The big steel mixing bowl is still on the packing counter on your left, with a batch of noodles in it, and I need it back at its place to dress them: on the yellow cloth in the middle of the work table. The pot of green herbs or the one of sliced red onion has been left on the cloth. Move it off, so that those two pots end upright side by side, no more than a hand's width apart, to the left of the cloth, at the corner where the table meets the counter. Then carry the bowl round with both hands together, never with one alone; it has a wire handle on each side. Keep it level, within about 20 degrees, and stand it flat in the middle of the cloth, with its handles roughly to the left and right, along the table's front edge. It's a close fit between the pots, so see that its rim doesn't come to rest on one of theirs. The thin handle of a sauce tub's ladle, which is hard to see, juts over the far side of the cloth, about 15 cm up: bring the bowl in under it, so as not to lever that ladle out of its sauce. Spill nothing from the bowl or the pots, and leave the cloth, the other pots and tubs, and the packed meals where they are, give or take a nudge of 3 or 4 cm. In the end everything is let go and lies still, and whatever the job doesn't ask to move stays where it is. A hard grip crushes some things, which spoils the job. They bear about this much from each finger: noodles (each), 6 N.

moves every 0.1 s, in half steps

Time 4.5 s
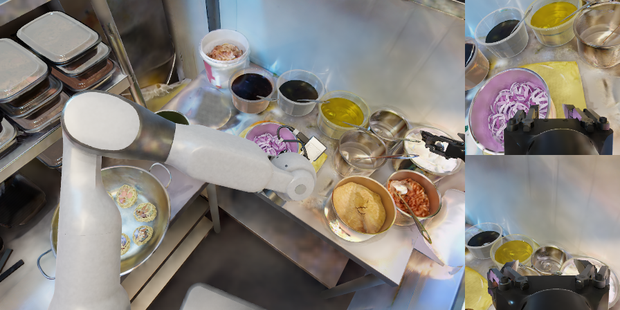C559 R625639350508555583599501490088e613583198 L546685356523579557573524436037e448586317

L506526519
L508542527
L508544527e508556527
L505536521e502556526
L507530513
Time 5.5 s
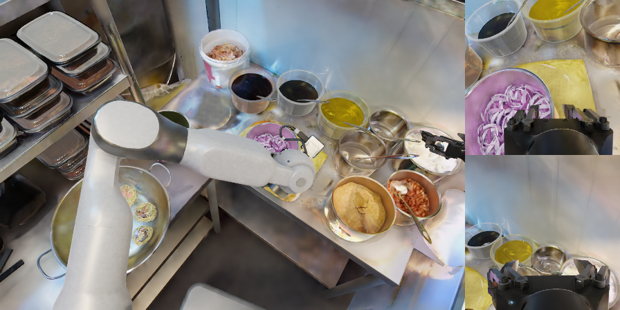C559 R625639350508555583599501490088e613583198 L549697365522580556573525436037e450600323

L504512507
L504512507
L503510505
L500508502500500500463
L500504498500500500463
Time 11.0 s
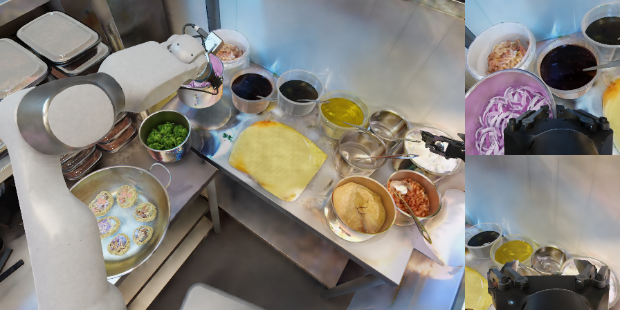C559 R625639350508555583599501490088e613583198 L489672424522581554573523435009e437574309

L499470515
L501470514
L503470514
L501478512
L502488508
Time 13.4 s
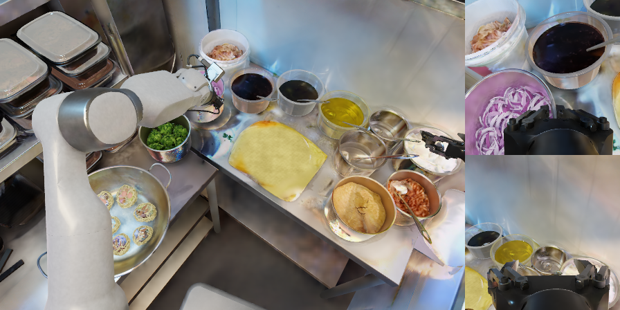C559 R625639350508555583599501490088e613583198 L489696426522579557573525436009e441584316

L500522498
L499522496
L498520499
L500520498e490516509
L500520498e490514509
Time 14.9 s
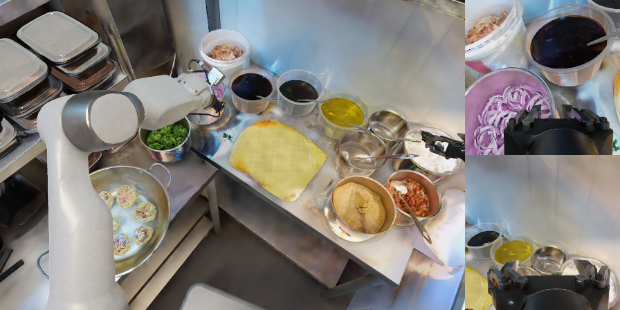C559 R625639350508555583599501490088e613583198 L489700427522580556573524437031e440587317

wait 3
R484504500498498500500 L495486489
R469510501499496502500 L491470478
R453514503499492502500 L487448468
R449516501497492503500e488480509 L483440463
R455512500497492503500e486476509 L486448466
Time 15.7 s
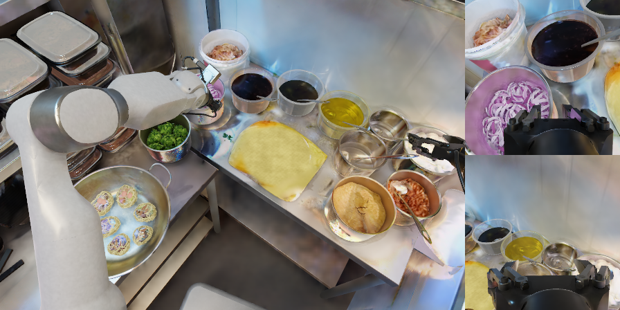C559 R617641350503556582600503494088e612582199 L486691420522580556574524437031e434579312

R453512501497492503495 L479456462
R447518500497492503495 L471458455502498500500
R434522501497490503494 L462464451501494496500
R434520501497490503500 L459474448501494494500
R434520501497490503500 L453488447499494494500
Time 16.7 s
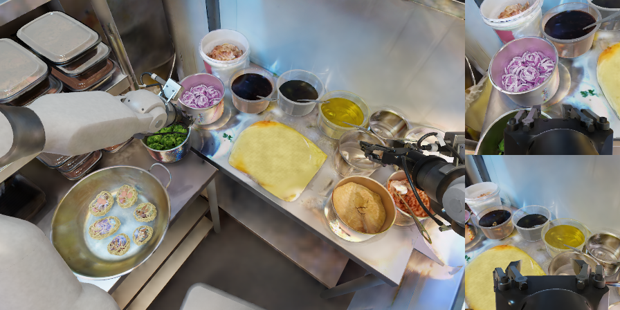C559 R588650351487561578599509510076e608576206 L465683396522579558581518444031e411566293

R434520501497490503500 L449496448499492494500
R436520500497490503500 L451494450499492494500
R436522498495490505495 L449494450501492494500
R434520499495490505495 L451494450501494494500
R434520501497490503494 L449496448499492494500
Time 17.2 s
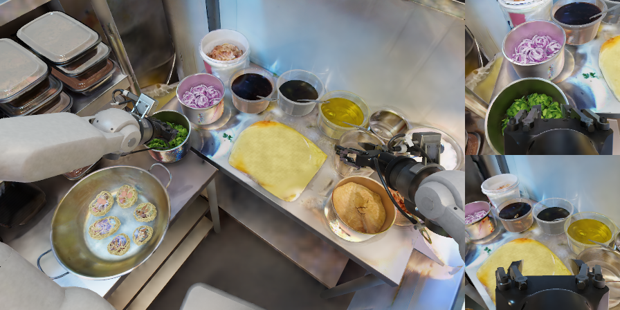C559 R572654351479562575598512517071e607574212 L452682383522578558586513450031e398565280

R434520501497490503500 L449494450499492494500
R436522498495490505500 L450494452501492494500e451504437
R436520500497490505500 L450494452501492494500e455504437
R436520500497490503495 L451494450501492494500
R434520499495488503495 L451492450501492494500
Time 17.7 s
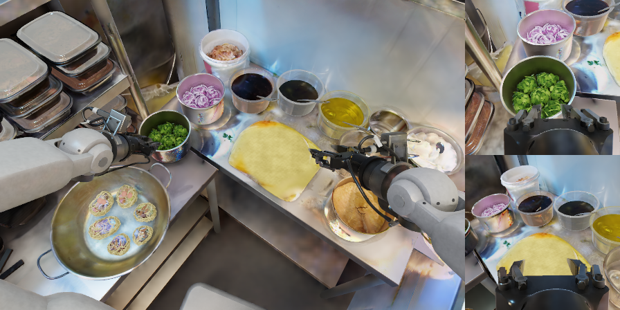C559 R557659352470564571595516525066e604573219 L440681370522577559590508456031e389565265

R436518498497488503495 L449496450500492492500
R438518500497490505500 L449496450501492494500
R436520500495492505500 L448496451499490494500
R434522501495490503500 L449494450498490492500
R436520500497490503495 L449494450500488492500
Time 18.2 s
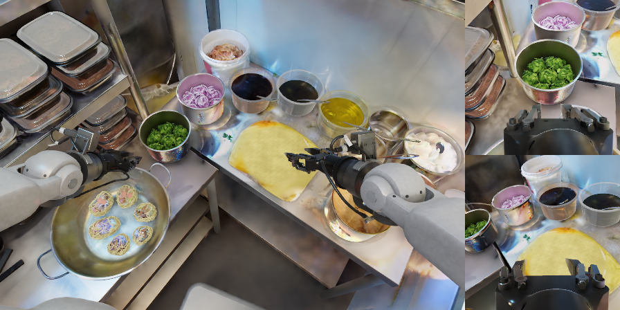C559 R541663352462565566592520533063e601573228 L427681358523577560593501463031e387562249

R438518500497490505495 L449496448500488492500
R438518500497490505494 L451498446500488492500
R439518502497490503500 L449498448500486492500
R439516504497492503500 L452500445498486492500
R439516504497492505500 L452500445498486490500
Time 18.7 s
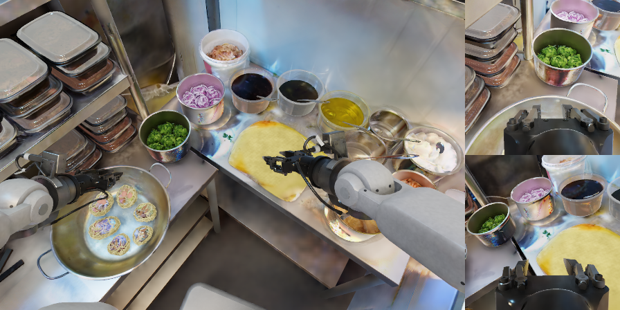C559 R526668352455566560589524540056e597573237 L416681344522576562596493474031e390560234

R439518504497490505495 L452498445500486490500
R441518503497490503500 L451498446500484490500
R439516504497490503495 L452500445499482488500
R439516502497490505500 L454502445499482488500
R439516504497492505500 L456502442499482488500
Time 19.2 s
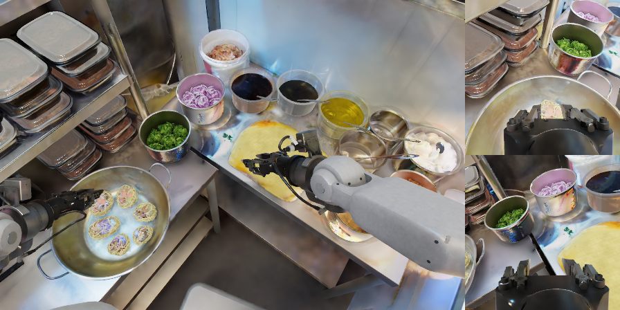C559 R510673352448566554584528546051e592575247 L405681330522574564598482487031e395559221

R439516504497492505500 L456502442497482488500
R439516504497490505495 L456502442497480488500
R441518503497490503495 L456504442499480486500
R439516504497492503494 L458504442498480484500e520506454
R437516502497492505500 L456504442499478486500
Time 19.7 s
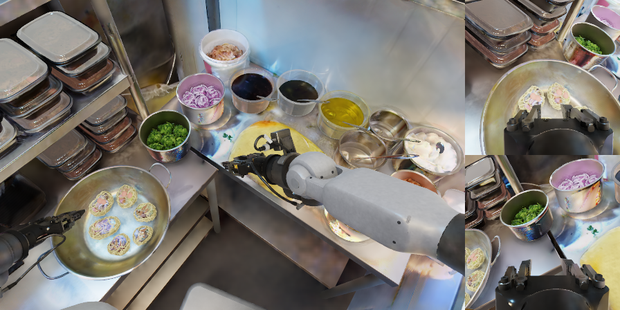C559 R495677352442566548579532552045e587578257 L396682315521573565595470504031e401558211

R439516502497490505500 L455502440499476486500
R441516503497490505500e488534538 L459504438498476484500
R442516505497492505495e492538537 L457506440498474484500
R442518505497492503500 L457506440496474482500
R437518502497490503495 L461506437496474482500
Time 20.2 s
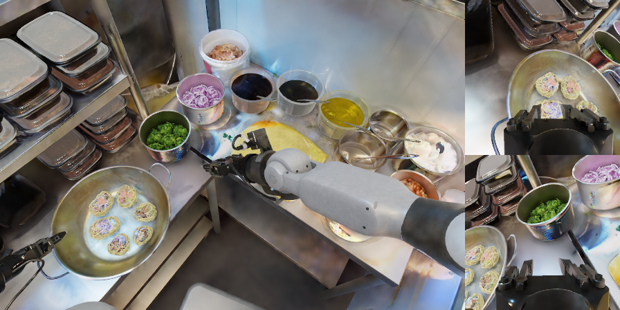C559 R479682352436565540573537557040e582585266 L387684300518572567586456524031e406559204

R437514504497490505500e484540537 L459506438498472482500
R441518503497492505500e490548535 L463508437497472480500e516492498
R442516505497492505500 L462510435497472480500e512488509
R443516503497490503495 L464512434496472482500
R452512505499492502495e488542527 L470510443494476485500
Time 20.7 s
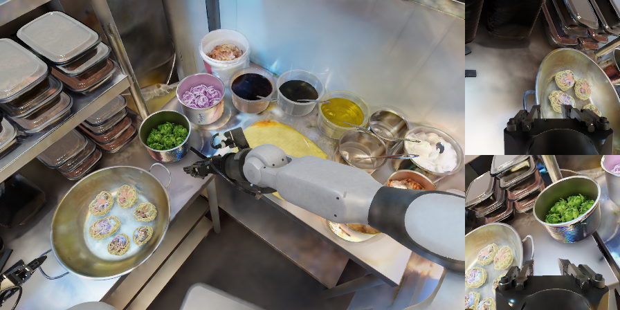C559 R465686352430564533567541562036e576593275 L380686284515570570569443544031e409558203

R466508506e503546520 L478506460498482490500
R472508504499498502500 L481504470498486492500e498488525
R474506504499496502500 L484502473498488492500e494484536
R476506503 L485506473497490495500
R480504503499496502500e505538511 L487504478499490494500
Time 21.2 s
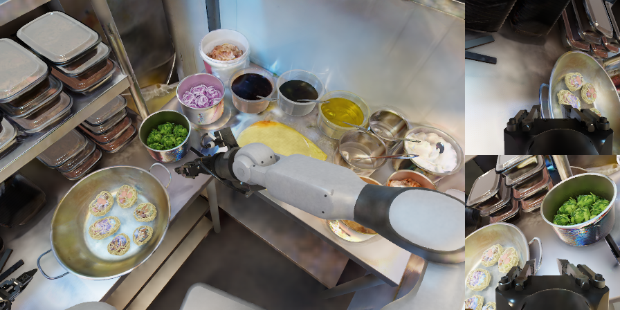C559 R458688353428563530564542564034e575600278 L376687277512570570559438552031e409556207

R484504502e510542510 L490504482499492494500e491492525
R489504505 L491502486499494496500e491490531
R488502503 L490504484498494499500
R486502503500498500500 L490502484498494499500
R486502501e502528508 L491502488500494498500
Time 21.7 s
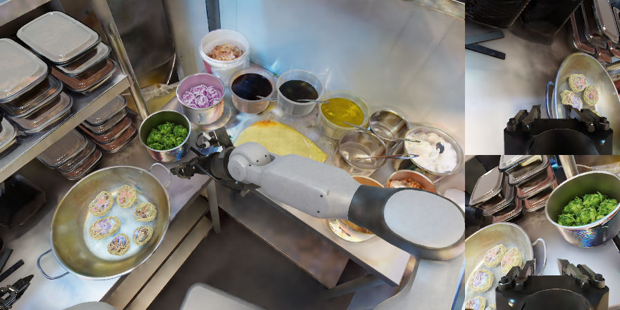C559 R454689353428563528563543565034e575606280 L375687274511570570554436555031e408555210

R495500503e507526504 L492500492e492496520
R499500502 L495500497e492496520
R503500503 L497502497
L496500499
hold
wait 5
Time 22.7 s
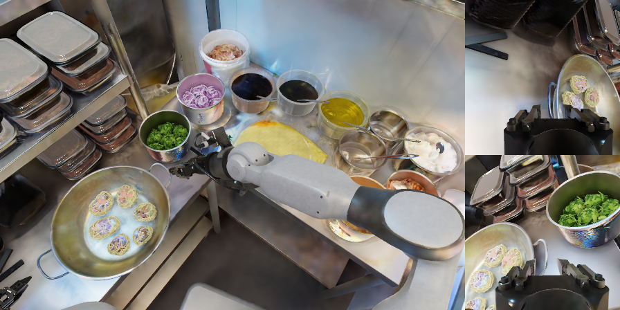C559 R454689353427563528563543565034e575609281 L374687273510570570553436556031e407554212

R491506506 L502510508
R484514510 L504518516
R472522511 L509526529
R470526511 L510528535e462514515
R479518509e488534511 L512518526e473510515
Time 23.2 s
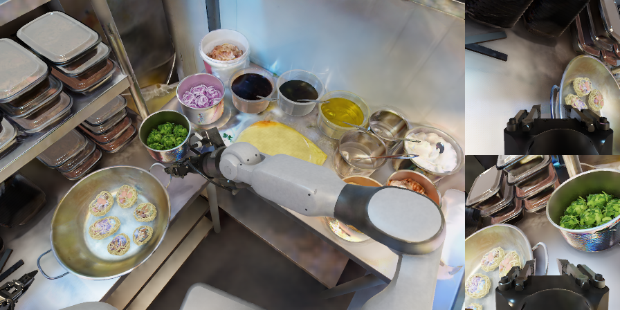C559 R449693355427563528563543565034e571612283 L374693278510570570553437556031e402557214

R483516508e494536510 L510516518
R481514508 L506516519
R481516506 L509516521
R482512504 L508512519
R487510505 L507510515
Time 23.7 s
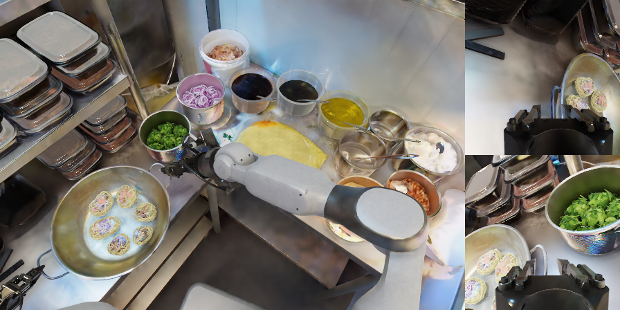C559 R445696357428563528563543565034e569618285 L375696282510571570553437556031e397559215

R489510505e495526505 L507510515
R488510503e497528505 L507510513
R486508501 L507508515
R488506503 L505506513
R492504500500498500467 L506502509501502498469
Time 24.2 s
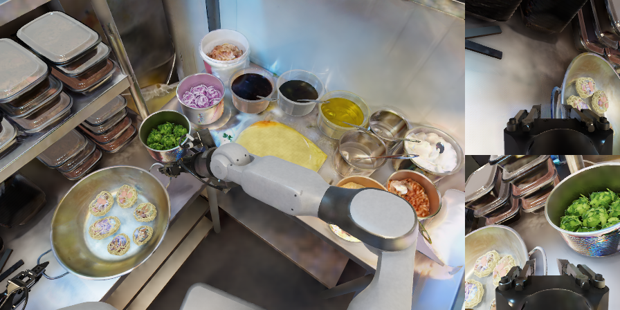C559 R443698359427563528563543565028e568622286 L376699284510571570553437556026e395560216

R496502499500498500467 L505500503501502498469
R498500499498500500479 L502500501500500500479
L500500500500500500495
R500502500500500500495 L502502500500500500495
R500502500500500500495 L502500500500500500495
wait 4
R506486499 L506486501
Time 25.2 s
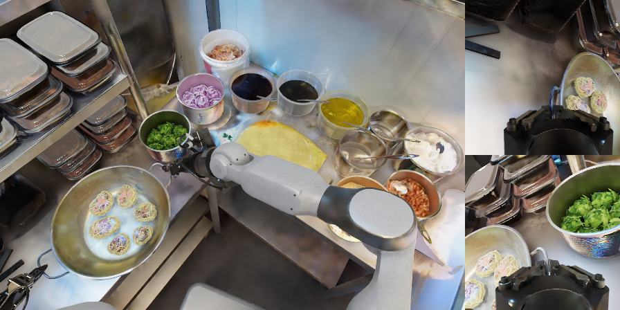C559 R443698358427563528562544565006e568621286 L376698284510570570553436556006e395560216

R510472500 L510470500
R526454496500502500495 L517454504500504500495
R536438496502506501495 L521446512502506500495
R551446490503510503495 L524460517502512501495
R558462485503514503495 L525476519500514502495
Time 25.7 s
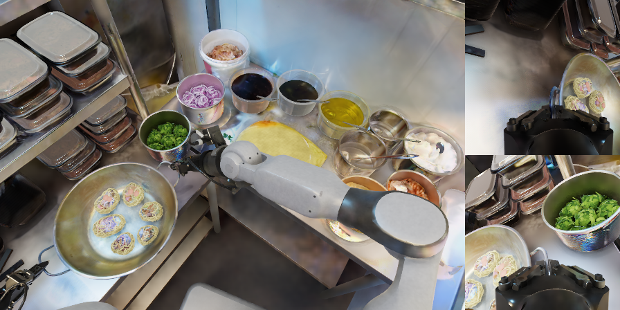C559 R453691356429564531566544561006e576616282 L382690286515571569556436553006e404554217

R561476480501516504495 L525488521500516502495
R559478478501516504495 L523492521500516502495
R561480478501516504495 L526494523500516502495
R562480475502516501495 L528494524500516502495
R562482475502516501495 L528496524500518502495e497496523
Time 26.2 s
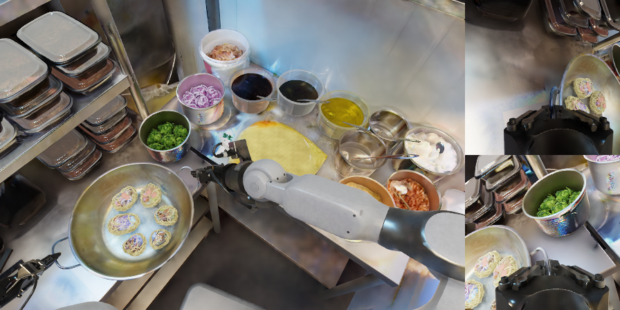C559 R469690350434564541574545550006e591615272 L389689291524571566563437545006e404553220

R560482476503516503495 L528496524500518502495e496496526
R560484474501516504495 L530496524499518502495
R560482474501516504495 L531496526500518502495
R560480474503516503495 L531498528500518502495
R560482474503516503495 L533496527500518502495
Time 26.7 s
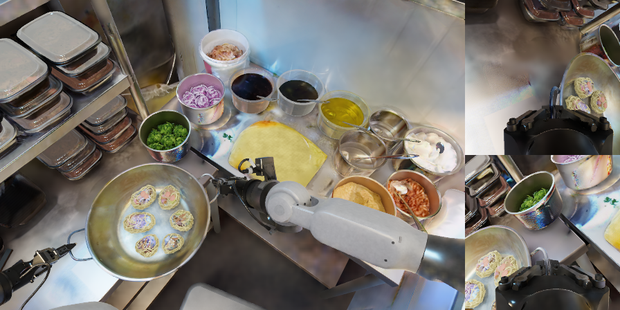C559 R485690343440563549580546539006e604614260 L397689297533572561570438535006e402553224

R559482472503516503495 L535496527500518502495
R559482472502518501495 L535496527500518502495
R559482470502518501495 L537498528500518502495
R559482472503518503495 L538498530500518502495
R559484472503518503495 L541496534499518502495
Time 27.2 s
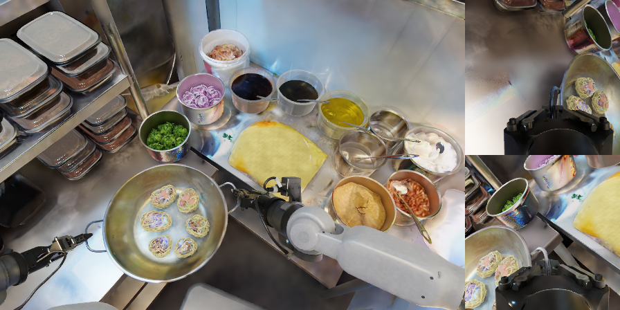C559 R501690335448563558585547525006e614614246 L407688303541573555575439524006e401553228

R560482474502518501495e529488438 L541496536499520502495
R560482476504518501495e527488438 L546496539501520504495
R563482477504518499495 L547498543501520506495
R563484479504520499495 L550498546501520506495
R562484484504520499495 L551496550501520506495
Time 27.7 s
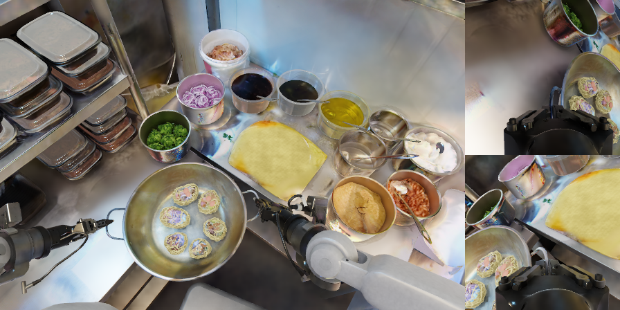C559 R517689328459564566588546510006e620613231 L419689312547575547581442511006e398554234

R558486487503518497495 L551496552499520506495
R557484491505518497495 L551496554499520506495
R554484494505516497495 L550496556502518508495
R551486497505516495495 L548496555502518510495
R549486499504516493495 L548496557502518510495
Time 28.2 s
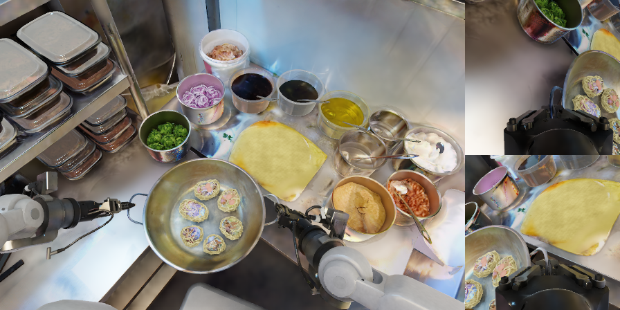C559 R532689325472565571591542497006e623614221 L432689324548579539585448499006e396555244

R548486501503516495495 L546496559504516507495e480514539
R546486506503514495495 L548496559504516507495e481516541
R545486506503514493495 L547494561504516509495
R543486509503514493495 L547494563505514511495
R542486511503514493495 L547496563504514509495
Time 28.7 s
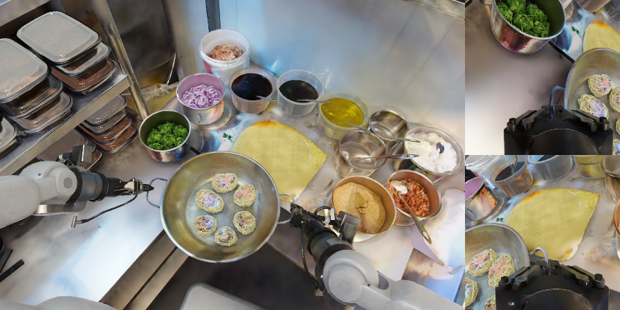C559 R543689325485566573592537485006e623614218 L443689337546582533589456488006e394558255

R542488515502514491495 L547496561504514509495e494518555
R539488518502512491495 L545496563505514511495e497518556
R539488520502512491495 L546494565505512511495
R540488522502512491495 L548494567504512509495
R536488524502512491495e492478518 L546496565504512509495
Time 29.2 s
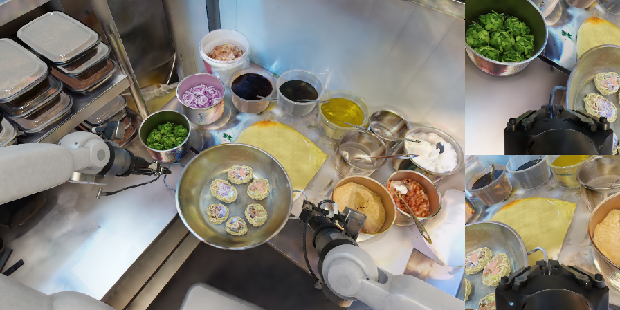C559 R553690327498568573592529475006e623612220 L454690350541586530591465477006e396561270

R534488525502512491495e490476521 L544496566507512511495
R535486527502510489495 L544496568507512513495e530510557
R535488527500510490495 L544496566507510511495e531510556
R535488529500510490495 L545494570507510511495
R534488531500510490495 L542494568507510511495
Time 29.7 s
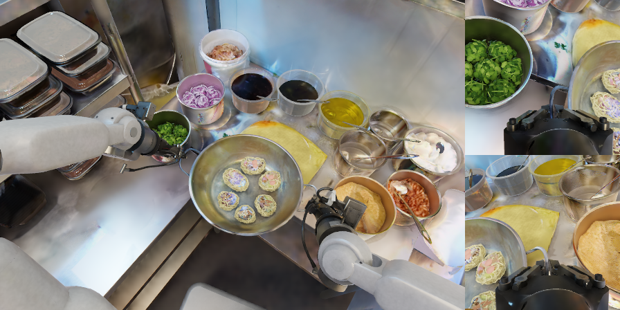C559 R561691332511570571592520466007e620608227 L464691364535589529591475467006e405563284

R533486536502510489495 L543494572507510513495
R531486536502510489495 L541496571507508513495
R530486534500510490495 L540496569509508512495e545514545
R528488534498508490495 L538496565509508510495e540516540
R526488533500508490495 L537494561506508509495
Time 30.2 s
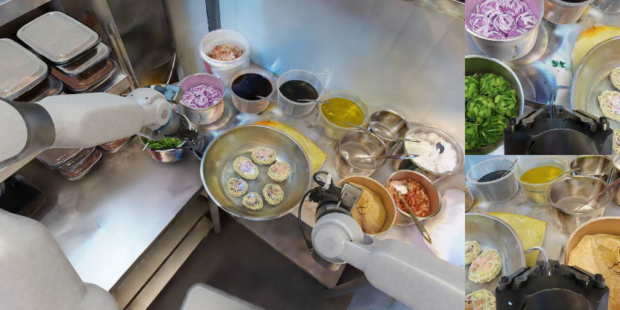C559 R568691339523570567590510459007e617605235 L473691379527591531590487459006e418565295

R523486530500508492495 L533492556506508509495
R518488525501506494495 L527494547508506506495
R515488521501504496495 L523494538505504505495
R512490518501504496495 L520494532505502503495
R512490516 L517492529505502503495
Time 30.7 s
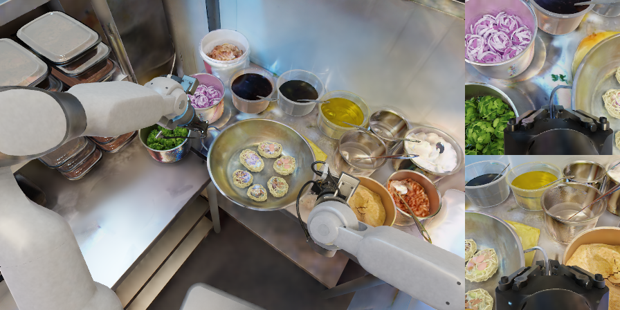C559 R572691343529570565589505455007e614604240 L478692387523592532589494455006e426567300

R507488513 L511494520
R507488511501502498495 L510492518e500508508
R505490511 L511492520502502501495e500508508
R507488513501502498495 L512492524
R507490511 L511492522504502501495
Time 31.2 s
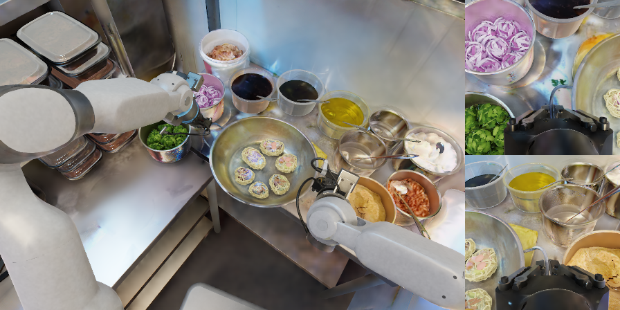C559 R573691344531570564589504454007e613604241 L480692390522592533589496454006e428568302

R506490509501502498495 L510494518
R504490507 L507492515
R501488506 L505492511
R501488506 L504492509
R501490506 L504492509
R501488506 L504490509
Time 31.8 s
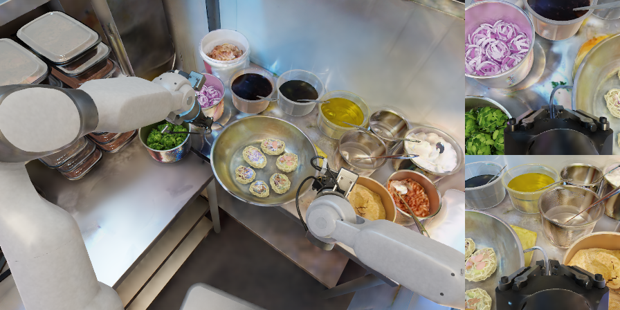C559 R574691345532570564588503453007e613604242 L481692391521592533588496453006e429569303

R501490504 L502492508
R501492504 L501494506
R499496502 L501496504
hold
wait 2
R506502509 L506502509
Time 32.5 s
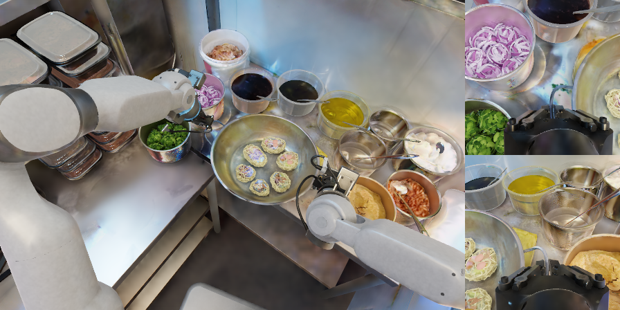C559 R574690346532570564588503453007e613603242 L481691392522591534588497453006e429569303

R512506518 L512506518500500502495
R521512528498500499495 L518514527
R526516533 L521518530501500504495
R529518536497500497495 L524518531
R528518534 L526518531
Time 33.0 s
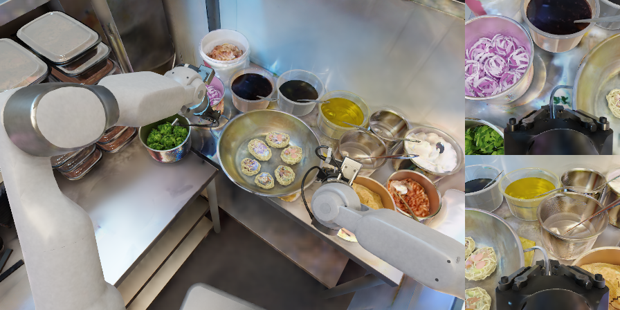C559 R579692353532570564588501453007e612605244 L486693400520591536588499453006e435573307

R517512521 L514514517
R516512517 L513514513500500502494
R517514519 L514516515
R517514519 L514516517e501526520
R514512515500500498495 L511514512e494526518
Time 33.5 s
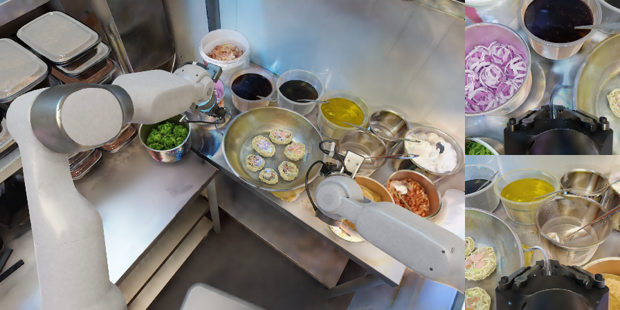C559 R583694358533570564588501453007e611606247 L490695405519591536588500453006e439577311

R511510514 L508512508
R511512512 L508512508
R508510506 L505510505
R507512504 L504512501
R505516503 L504516499
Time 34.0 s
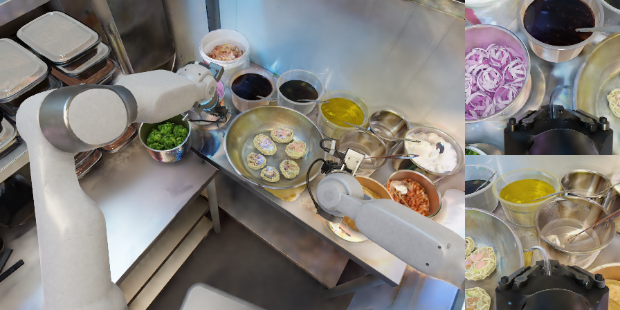C559 R584696361533569564588501453007e611607248 L491697407519591536588500453006e439580313

R505516503 L504516499e492516510
R504512499 L501514498e492514508
R501510496 L501512494
R501510496 L498510492
R499510496 L498510492
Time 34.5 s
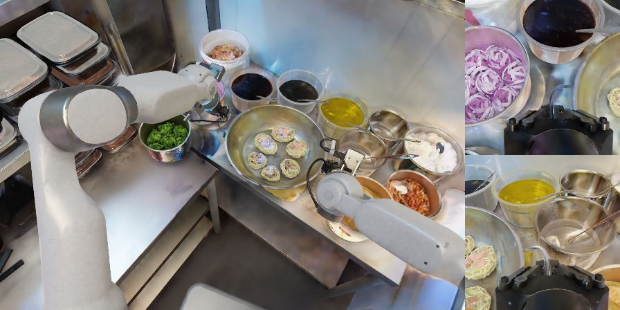C559 R585696361533569564588501453007e611607248 L492698408519591537588500453006e438581314

R499508496 L498510492
R501508496 L498508492
R500506498 L499506494
R500504498 L499506496
L499504496
L499504496
L499504496
L499504496
L499504496
L500504498
L500504498
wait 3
R500500500500500498516 L500502498499500502515
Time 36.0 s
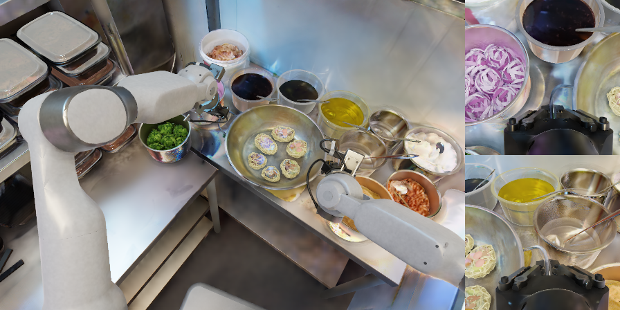C559 R585697361533569564588500453007e611607248 L492698407519591536588500453007e438581314

R500500500500500498516 L500502498499500502515
R500500500500500500513 L500500502500498500513
R497496503 L502488510
R497496503 L502488508
L501492504
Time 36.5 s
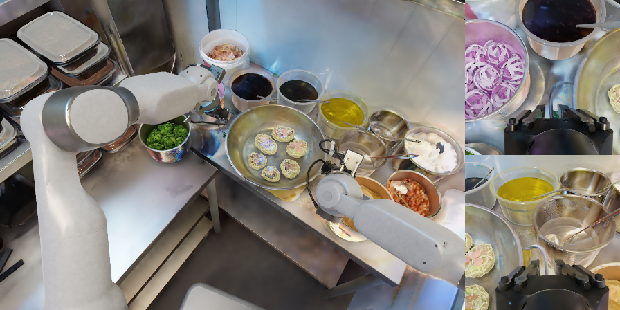C559 R585698361534570563588500453021e611607248 L491699406518592535589500454020e438581314

L500494502
R493488489 L499482496
R489478480 L495470489
R477458462 L489446480
R470446451 L483430471
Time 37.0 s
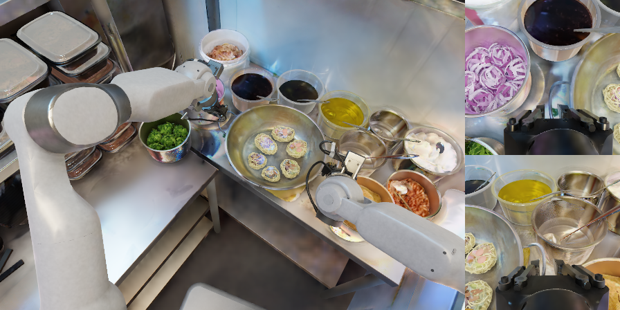C559 R583692355534570563588500453021e612605245 L490691404518592536589500454020e436577311

R465440446500498500520 L485420471502500500520
R467442444500498500520 L485422469500502500520
R471454455500498500524 L487440472500500500524
R478466468500498500513 L490454482500500500514
R488484484500498500508 L495480489500500500508
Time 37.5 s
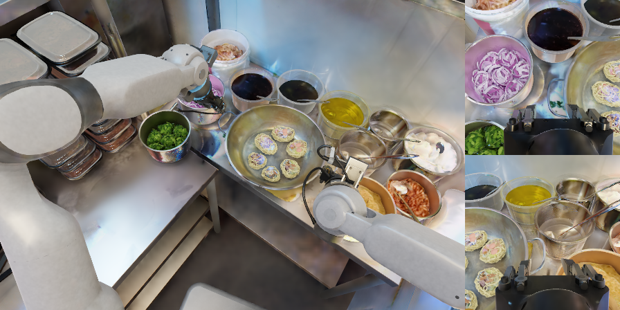C559 R577680345534569564588500453049e613599239 L487676398519591536589500454048e431568302

R494494493 L497494497e506492492
R499502496 L497504497e509494496
hold
hold
hold
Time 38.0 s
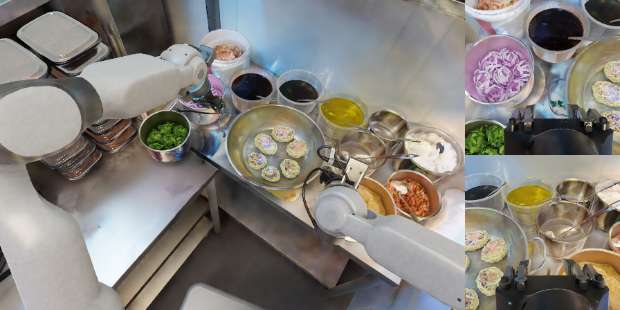C559 R577680345534569564589500453050e613599238 L487676398518591536589500454049e431567301

hold
hold
hold
hold
hold
